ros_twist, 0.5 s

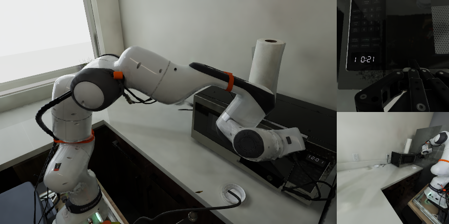R 598 -465 262, 86 -7 -51, 9 100 0, 1. Camera -76 -587 751, 56 64 -53, 75 -66 0

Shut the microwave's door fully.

twist: {linear: {x: 0.011, y: 0.000, z: -0.002}, angular: {x: 0.00, y: 0.00, z: 0.00}}
gripper: {position: 0.001}
